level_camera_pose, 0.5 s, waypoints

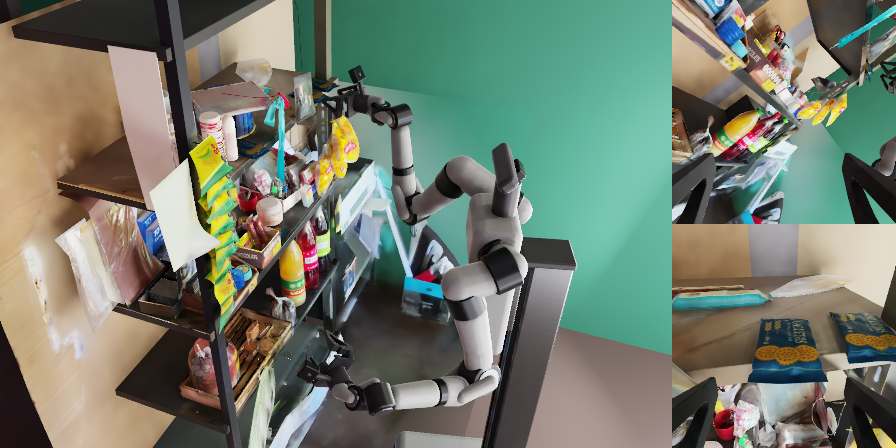R -9 787 1840, -83 5 56, 56 -1 83, 81. L -43 1161 1155, -43 -16 89, 57 -81 13, 81. Base. Camera 1197, 0 56 83, 100 0 0
R498697710417505556556499583081 L489790539457484589557419513081 B500500500

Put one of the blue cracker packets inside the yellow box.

R493700716418515555556501583082 L489790539457484589558419513080
